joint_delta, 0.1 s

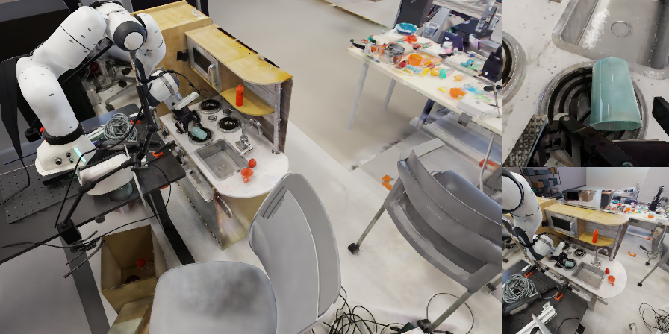R joints 2 57 14 -111 -91 129 -20, 535 45 42, 27 -62 -74, -92 -40 0, 78. Camera 96 -1190 1118, 36 59 -72, 85 -53 0

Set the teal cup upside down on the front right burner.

R489494502494500515494501
